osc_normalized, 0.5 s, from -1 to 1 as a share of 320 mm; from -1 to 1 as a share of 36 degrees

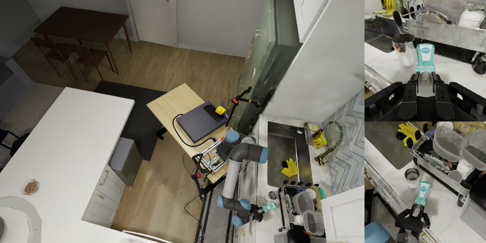R 572 -225 88, 27 85 -46, 95 -31 -1, 21. Camera 380 -864 1732, -43 34 -84, 61 79 0

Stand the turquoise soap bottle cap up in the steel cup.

[-0.002, 0.108, 0.191, -0.337, 0.058, 0.043, 1.00]
